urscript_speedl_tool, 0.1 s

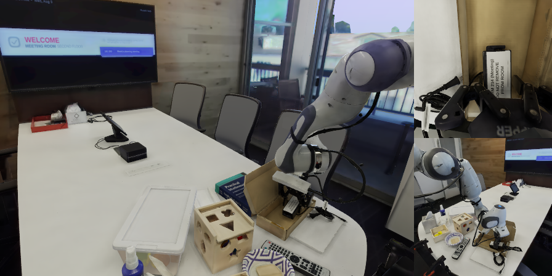R 366 616 851, -1 100 0, -72 -1 69, 63. Camera 636, 1 35 94, 100 -2 0

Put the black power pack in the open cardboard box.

speedl(in_tool([0.005, -0.002, -0.073, 0.00, 0.00, 0.00]), a=5)
rq_move(75)
